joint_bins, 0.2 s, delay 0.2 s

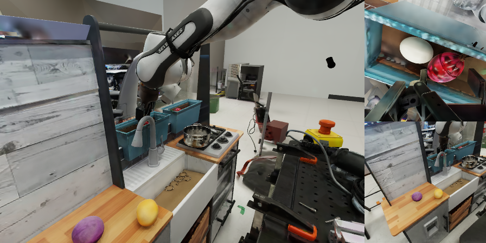R joints -2 75 -3 -51 2 147 -27, 860 -59 274, 35 -4 -94, -36 92 -17, 59. Camera 299 455 542, 55 -76 -34, -81 -58 0

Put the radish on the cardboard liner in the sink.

128 132 128 132 128 128 128 169
